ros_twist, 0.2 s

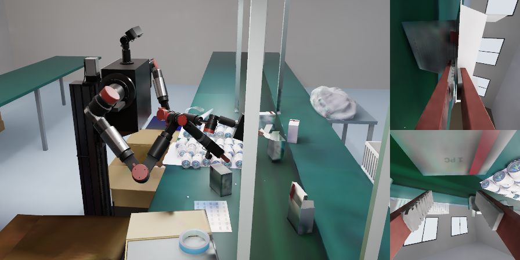R 488 -205 168, 60 36 -71, -51 86 0, 59. L 694 155 153, 93 12 -34, 33 8 94, 3. Camera 530 -1771 871, -10 93 -34, 99 11 0

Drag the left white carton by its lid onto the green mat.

right_twist: {linear: {x: 0.000, y: 0.000, z: 0.000}, angular: {x: 0.00, y: 0.00, z: 0.00}}
right_gripper: {position: 0.059}
left_twist: {linear: {x: -0.008, y: 0.045, z: 0.023}, angular: {x: -0.02, y: 0.08, z: 0.10}}
left_gripper: {position: 0.001}
